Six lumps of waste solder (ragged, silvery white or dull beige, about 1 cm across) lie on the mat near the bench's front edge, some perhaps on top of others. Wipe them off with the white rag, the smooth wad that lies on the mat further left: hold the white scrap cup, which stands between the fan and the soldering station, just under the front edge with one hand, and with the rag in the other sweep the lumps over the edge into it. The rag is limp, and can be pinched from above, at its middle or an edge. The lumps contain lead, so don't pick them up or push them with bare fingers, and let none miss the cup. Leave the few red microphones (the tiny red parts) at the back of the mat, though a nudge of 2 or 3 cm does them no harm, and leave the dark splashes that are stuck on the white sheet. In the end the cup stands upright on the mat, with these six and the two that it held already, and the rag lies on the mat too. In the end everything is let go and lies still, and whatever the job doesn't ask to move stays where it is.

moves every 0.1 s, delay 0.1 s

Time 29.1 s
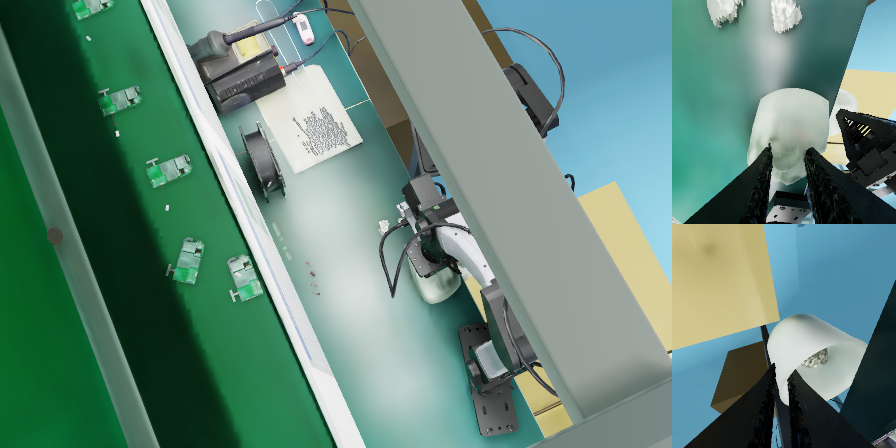C573 R564875355472596502407473476013 L540853340503600497589499545033

L454497486502507503500
L453497487501507503500
R497501507 L450497489501507503500
R494501514 L448498491501507503500
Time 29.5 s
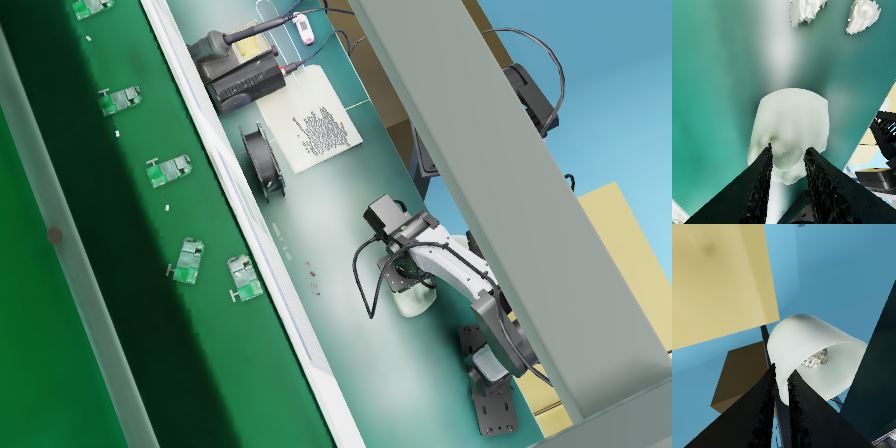C573 R564875355472596501407473476013 L526852334504600499589497545033

R491501520 L449499491500507503500
R486500530 L454499507500507503500
R485497532 L457499523500506504500
R488495525497501498500 L465500529500505504500
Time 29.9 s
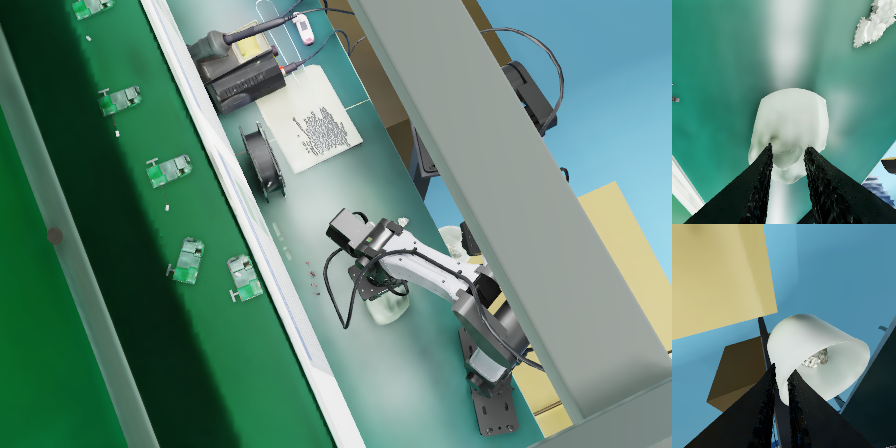C573 R561876362470595505407472475013 L515852332504600499590497544033

R490496524496501498500 L470500533501504504500
R492497522496501498500 L476500533500504504500
R492498524497501498500 L478501534500503503500
R494498519497500498500 L481501529500501503500
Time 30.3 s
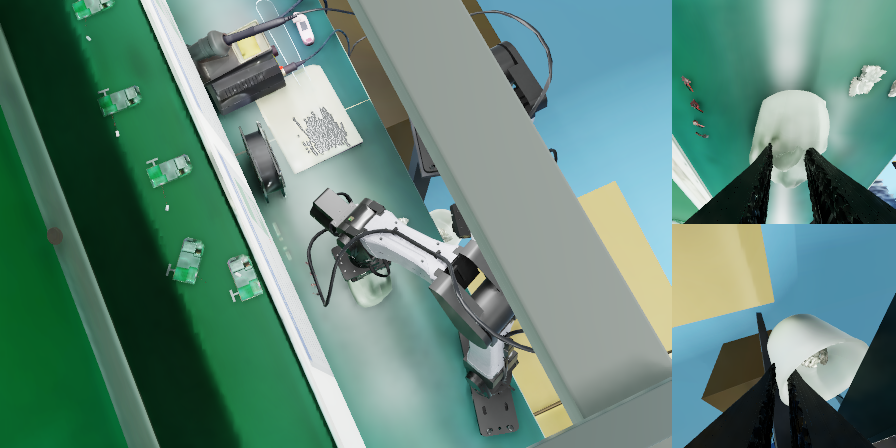C573 R556875370471595504407472476013 L508852341503600499591497541033

R496498515497500498500 L483502523
R497499513 L485502519
R498499512 L486502518
R498499511 L487502517
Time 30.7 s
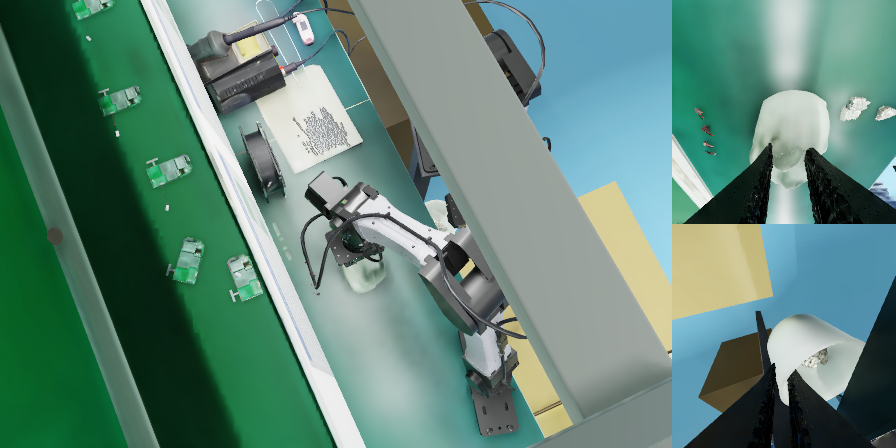C573 R554875374471596503407473476013 L506852347503600499592498540033

R498499510 L487502516
R499499510 L487502515
R499500511 L487502515
R499500510 L488503514
